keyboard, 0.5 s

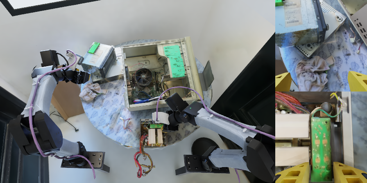R 120 775 264, -44 90 2, 2 -2 100, 26. L -295 634 500, 38 70 61, 87 -5 -49, 66. Camera 861, -1 85 52, 100 1 0

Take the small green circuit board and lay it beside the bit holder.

R> a5 r21 w1 j1 x5 L> d28 r1 s49 i2 e6 l2 x6
